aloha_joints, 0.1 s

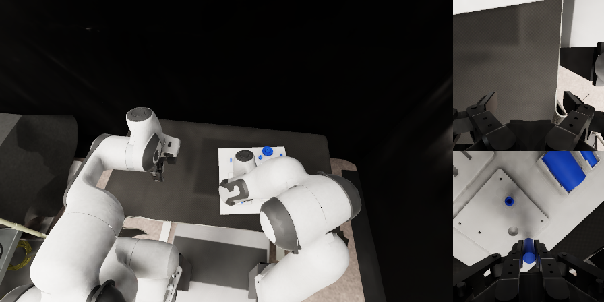R joints 35 6 -8 -153 3 150 16, 338 -79 65, -13 -6 -99, -58 -80 13, 15. L joints 0 -40 0 -153 0 112 45, 326 250 316, -2 -1 -100, -100 0 2, 85. Camera -81 -23 1156, 53 4 -85, 10 -100 2
[0.006, -0.706, 0.004, -2.678, -0.007, 1.954, 0.790, 1.00, 0.614, 0.099, -0.139, -2.673, 0.044, 2.625, 0.276, 0.17]

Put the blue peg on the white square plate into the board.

[0.006, -0.706, 0.004, -2.678, -0.007, 1.954, 0.790, 1.00, 0.612, 0.157, -0.144, -2.621, 0.037, 2.641, 0.294, 0.00]
